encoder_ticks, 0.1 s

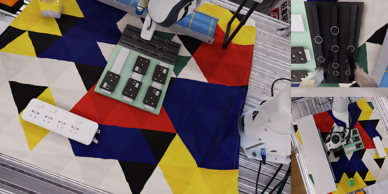R joints -19 22 -6 -135 5 156 14, 458 -226 47, 0 0 -100, 1 -100 0, 28. Camera 399 423 743, -1 -49 -87, -94 -30 18
1829,2297,1977,515,2103,3827,2210,28

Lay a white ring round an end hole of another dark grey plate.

1825,2288,1982,504,2099,3830,2215,27
